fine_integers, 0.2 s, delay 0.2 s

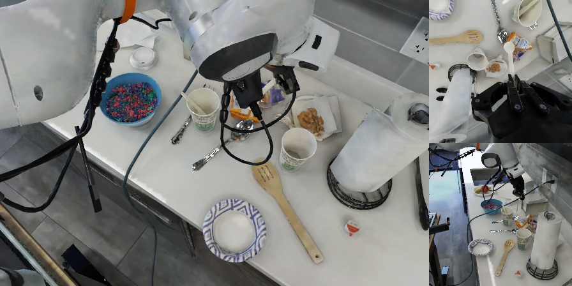R 701 -205 294, 35 5 -94, 46 86 22, 10. Camera 269 -390 862, 35 30 -89, 64 -77 0
70119,-20474,29439,7301,27057,2059,978

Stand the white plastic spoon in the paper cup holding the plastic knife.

68776,-10072,28983,-1205,26856,2406,1
